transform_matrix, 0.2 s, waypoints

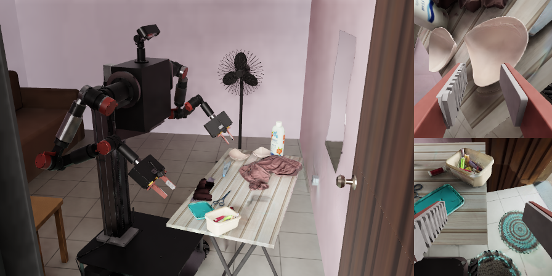R 317 -404 150, 78 1 -62, 0 -100 -1, 70. L 349 338 108, 64 -1 -77, -62 -61 -50, 29. Camera 950 -1673 888, -32 88 -34, 94 35 0
right matrix: 0.622 0.001 0.783 0.317 -0.008 -1.000 0.007 -0.404 0.783 -0.011 -0.622 0.150; gripper: 0.070
left matrix: 0.465 -0.616 0.636 0.349 -0.792 -0.610 -0.011 0.338 0.394 -0.499 -0.772 0.108; gripper: 0.029

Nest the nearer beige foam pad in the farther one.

right matrix: 0.622 0.001 0.783 0.317 -0.007 -1.000 0.008 -0.404 0.783 -0.011 -0.622 0.150
left matrix: 0.365 -0.760 0.539 0.340 -0.917 -0.394 0.065 0.314 0.163 -0.517 -0.840 0.097; gripper: 0.028
